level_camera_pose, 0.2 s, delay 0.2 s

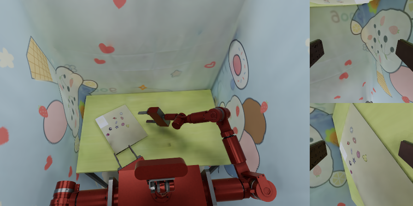R -89 1133 628, -79 53 29, 50 85 -18, 94. L -209 1106 377, -55 -4 83, -82 -11 -55, 94. Camera 1218, -1 84 55, 100 1 0
R478783407421553529550585482094 L448776344445496583418489445094

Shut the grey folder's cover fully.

R478782407421553529550585481094 L447776344444496583418489444094
